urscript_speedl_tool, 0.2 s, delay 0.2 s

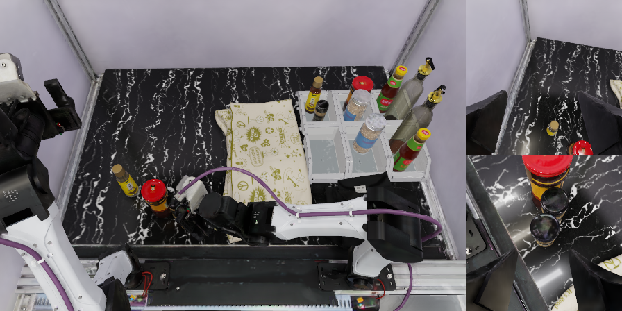R -124 817 307, -75 51 43, 50 0 87, 63. L -372 491 409, -21 20 96, 98 -1 21, 86. Camera 953, -2 86 51, 100 2 0

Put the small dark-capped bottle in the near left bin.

speedl(in_tool([-0.025, -0.005, 0.084, -0.01, -0.01, -0.01]), a=5) # right
rq_move(66) # right
speedl(in_tool([0.000, 0.000, 0.000, 0.00, 0.00, 0.00]), a=5) # left
rq_move(0) # left
